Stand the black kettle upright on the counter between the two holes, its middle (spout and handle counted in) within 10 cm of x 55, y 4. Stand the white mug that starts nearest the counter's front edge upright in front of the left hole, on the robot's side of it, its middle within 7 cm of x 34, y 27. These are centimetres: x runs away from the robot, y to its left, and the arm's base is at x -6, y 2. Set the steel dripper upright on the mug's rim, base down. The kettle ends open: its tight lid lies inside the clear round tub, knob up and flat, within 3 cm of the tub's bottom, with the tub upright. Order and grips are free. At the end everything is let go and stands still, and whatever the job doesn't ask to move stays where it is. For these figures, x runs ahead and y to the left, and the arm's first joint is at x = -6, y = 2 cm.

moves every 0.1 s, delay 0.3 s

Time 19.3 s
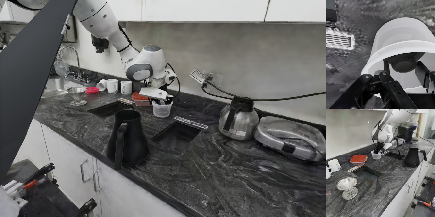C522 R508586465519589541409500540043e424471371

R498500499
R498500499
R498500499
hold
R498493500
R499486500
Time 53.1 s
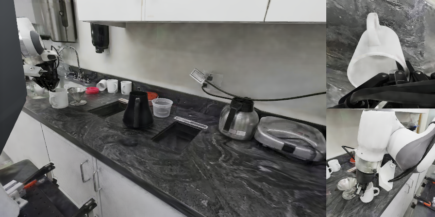C522 R363574455504596528401500514008e393449344

R546495470502512500492
R546495469502512499492
R544495470502512499492
R541495471502511499492
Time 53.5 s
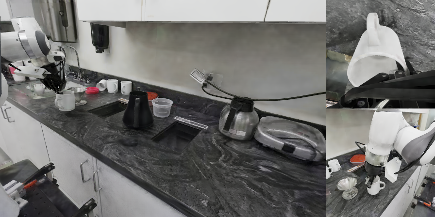C522 R376574449507596527403500525008e396447339

R531495476502509500492
R524501479502507500492
R519505482502506500492
R516508484502505499492
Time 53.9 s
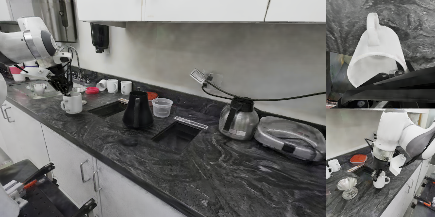C522 R389574444511596526406501535008e399445334

R514509486502505499492
R512507488502504500492
R508507490501503500492
R506508492
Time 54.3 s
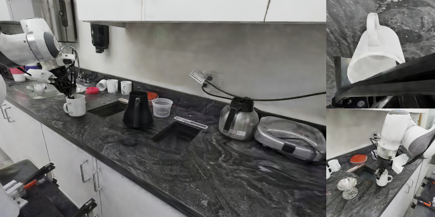C522 R394575440512596526408500540008e400444332

R504510493
R504512494
R504511495
R504509495
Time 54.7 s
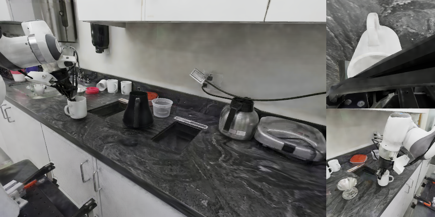C522 R396577439512596526409500541008e400445332

R503506496
R503503496
R503502496
R503501496
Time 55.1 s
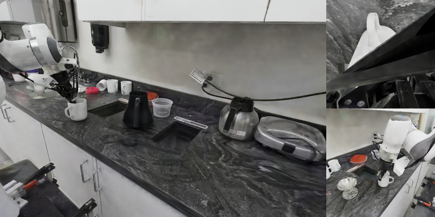C522 R396579439512596526409500541008e400445333

R502501496
R502501496
R501500497
R500499498
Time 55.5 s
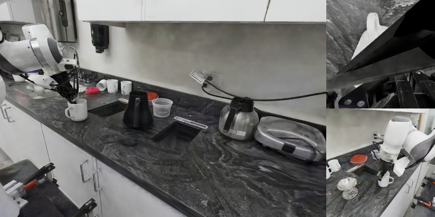C522 R396580438513596527409500542008e400445334

R500499498
R500499498
R500499498
R500499498
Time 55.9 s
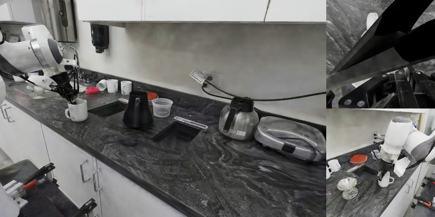C522 R397580438513595527409500542008e400445334

hold
hold
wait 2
R500499501500500500522
R500499501500500500522
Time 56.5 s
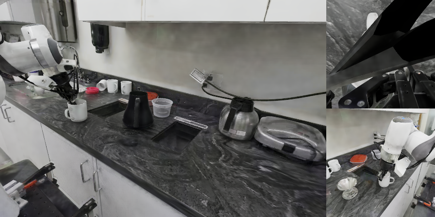C522 R397580437513595527409500542008e400445333

R500499501500500500521
R500501500500500500511
R500504499
R501505498
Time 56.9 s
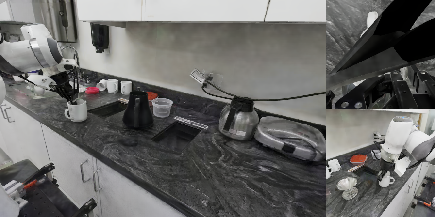C522 R396579438513595528409500542023e400445333

R501505499
R500504499
R500503500
R500503501
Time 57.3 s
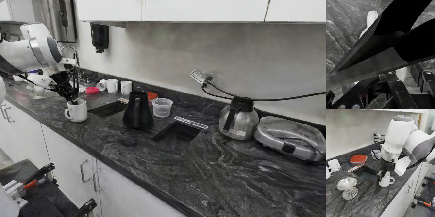C522 R397579438513595528409500542030e400445332

R500502501
R500502502
R499494501500500500505
R499485500500500500505
R498471498500500500512
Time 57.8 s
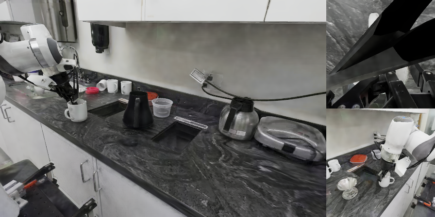C522 R397580437513595527409500542030e400445332

R497457496500500500509
R496454493499500500511
R494455491
R493468490
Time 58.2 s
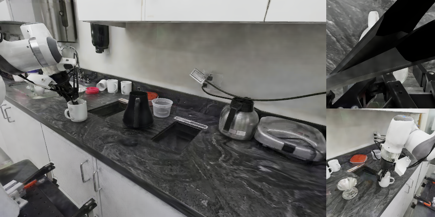C522 R397578437513595528410499543040e401444331

R493480491
R494490492
R494496492497499500500
R494498492497499500500
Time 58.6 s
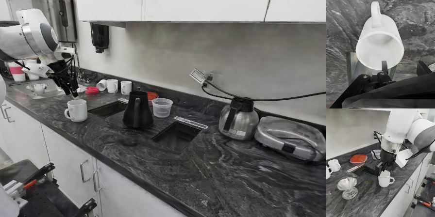C522 R397567437513595529410499544048e401443322

R494497492497499500500
R494497494
R496496496
R498496498
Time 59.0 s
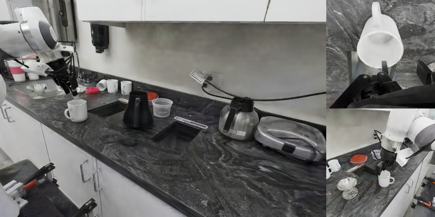C522 R397566437514595528410500544048e401443321

R500498499
hold
hold
hold
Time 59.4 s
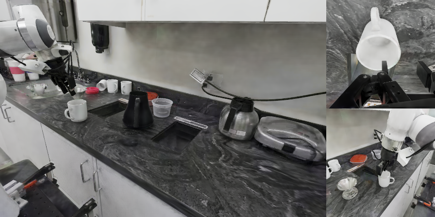C522 R395565435513595527410500543048e401443320

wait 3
R501501502e500500502
R502501505499501502500e499500505
R503501511498502504500e498501511
R505501518497503506500e497502518
R507501526496503507500e496503526
R507502534496504509500e495504535
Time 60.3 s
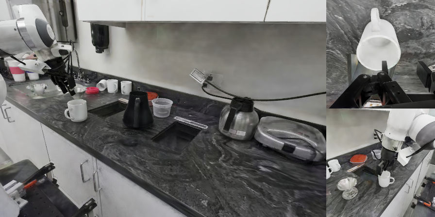C522 R395565435512596526410499543048e401443319

R506504540496504511500e496506542
R504506545496504514500e497508547
R502508549496504516500e498510551
R501508552497503517500e500513553
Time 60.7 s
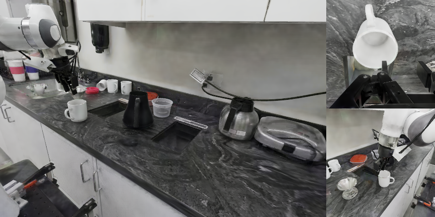C522 R396564439504597524412492547048e401443323

R502508554499503518500e503514553
R501507555501503519500e505516551
R500506555503503519500e508517548
R499504553504503518500e509517545
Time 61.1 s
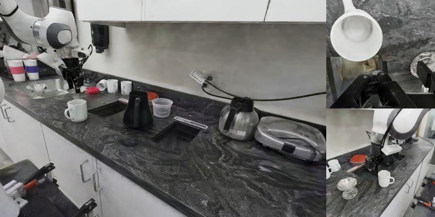C522 R395565449487597521416478550048e401445333

R499503550505502517500e510517540
R500502545505502515500e510516535
R502502539504502512500e509514530
R504502530503502508500e507512523
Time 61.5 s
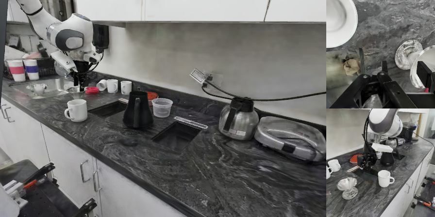C522 R394565462469592525424461551048e402448343

R505503521502501504500e506509517
R505503515
R505503511
R506503509
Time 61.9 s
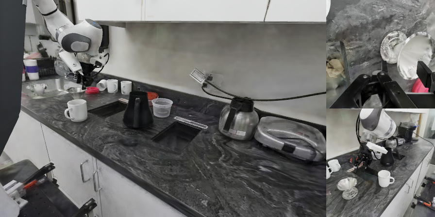C522 R392565470459586530430450550048e404451349

R507504509
R508504508
R507504507
R505504505
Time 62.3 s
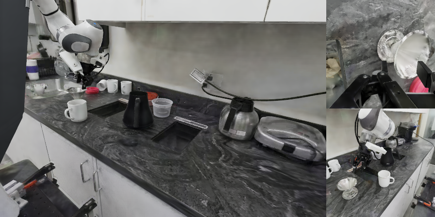C522 R392565472458586530430449550048e404451350

R502502503
hold
hold
R499499499
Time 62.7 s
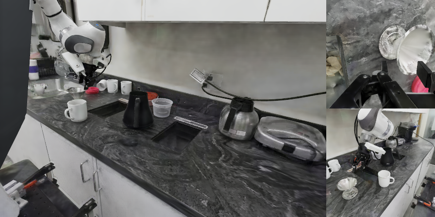C522 R394566473459586531431448550048e405452352

hold
hold
hold
hold
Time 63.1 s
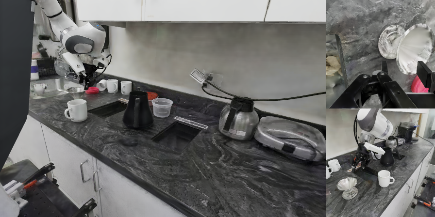C522 R394566474458586531431448550048e405453353

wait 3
R497506501
R493512503
R489520506
R487527509
R487530513
R488531517
R489529519
R489527519
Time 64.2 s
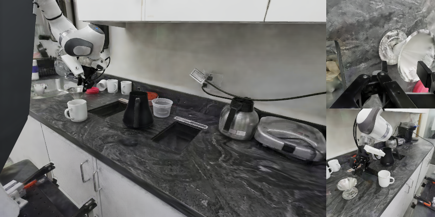C522 R391570473457586528431449550048e405454355

R493519516502502499500
R496512514502502499500
R499506512502502499500
R500503511503502498500
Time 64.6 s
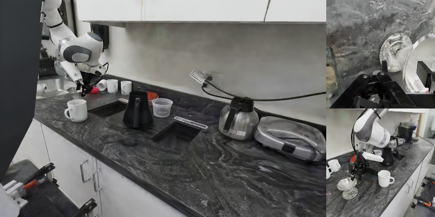C522 R387577475457586528431449551048e405457360

R500502509503502498500
R500503508503502498500
R500504507502501499460
R500504504501501499460
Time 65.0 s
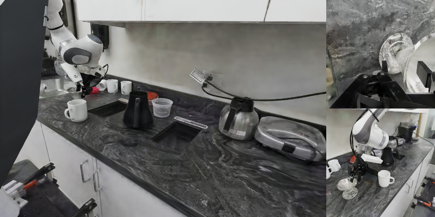C522 R387579477457586528431449551048e405458361

R501503503500500500460
R501501502500500500465
R501499501500500500475
R501499500500500500485
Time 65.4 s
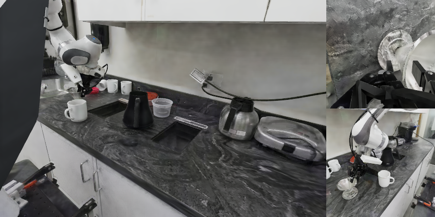C522 R387580478458586530431449551030e404459362

R501499499500500500491
R501499499500500500491
R501498499500500500491
hold
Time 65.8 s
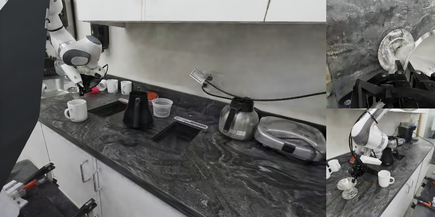C522 R387580479458586530431449551009e404459362

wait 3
R500489499
R499480499
R501463494
R503448487
R505439476
R508436467497500500491
R508447462496500499491
R507459462496500499491
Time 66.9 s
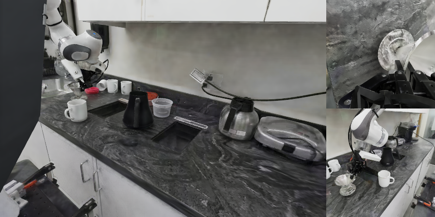C522 R388571480458585533431447549009e404456359

R505478468495500499491
R503492474495501499491
R502501480495501499491
R501505483495500499491
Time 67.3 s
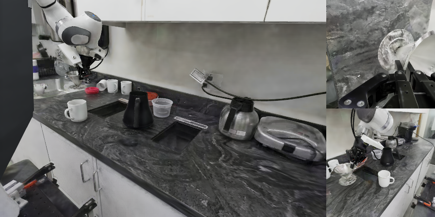C522 R390554476458584534431446548009e403450348

R501505486495500499491
R501503487495500499491
R501501489496500499491
R501499492
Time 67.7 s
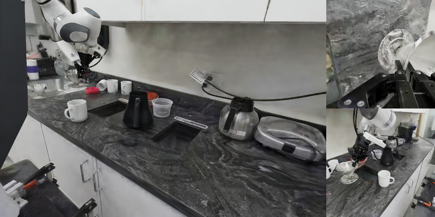C522 R390553473458584533431446549009e403449345

R501498495
R501498497
hold
hold
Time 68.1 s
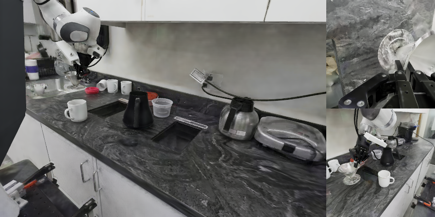C522 R390554471459586530430449550009e403448344

hold
hold
hold
hold
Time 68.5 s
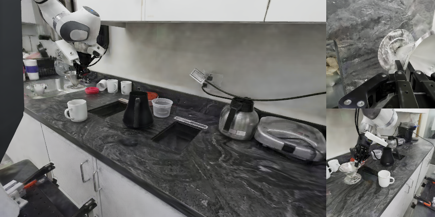C522 R391553470459586530431449551009e403448342

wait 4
R507499493e501498493
R525495470e501491473
R547490436500500499491e500484444
R561486403e497480414
R560485380e491481394
R538487404e490487411
R522491411503499501491e487494416
R507496433503498501491e488499435
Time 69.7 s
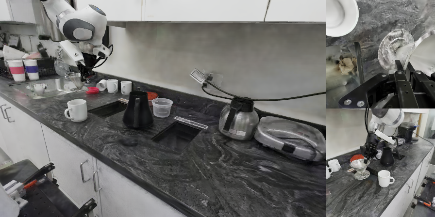C522 R404553456459587528431451552009e404445333

R502499455503498501491e491501456
R501499475
R500498489
R501498496
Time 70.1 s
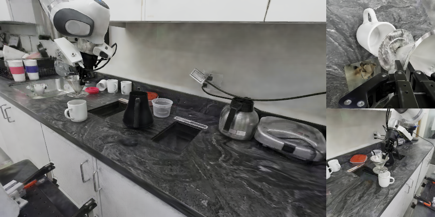C522 R412551431459586529431450553009e401442312

R501498499
R501498500
R501497500
R501497500
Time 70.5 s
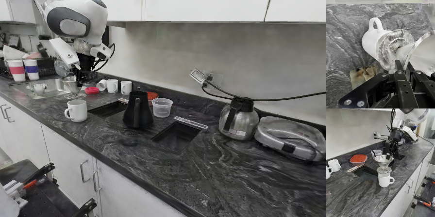C522 R412551427459586529431449552009e399443307

R499498500
R498498500
R497499501
R498499501
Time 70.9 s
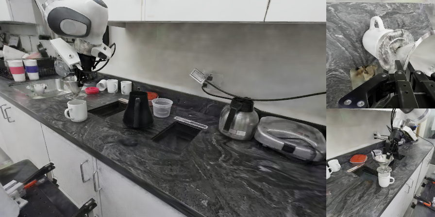C522 R413551427459586530430449551009e400443307

hold
hold
hold
R499505500
